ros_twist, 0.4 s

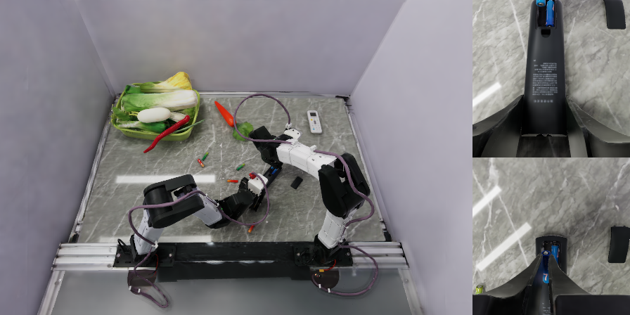R 350 -171 71, 52 -42 -74, -63 -78 -1, 9. L 240 -88 18, 73 -59 -34, -63 -78 0, 47. Camera -181 20 953, 52 -3 -85, -1 -100 2

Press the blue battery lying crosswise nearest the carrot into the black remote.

right_twist: {linear: {x: 0.000, y: 0.001, z: 0.001}, angular: {x: 0.00, y: 0.00, z: 0.00}}
right_gripper: {position: 0.000}
left_twist: {linear: {x: 0.000, y: 0.000, z: 0.000}, angular: {x: 0.00, y: 0.00, z: 0.00}}
left_gripper: {position: 0.002}
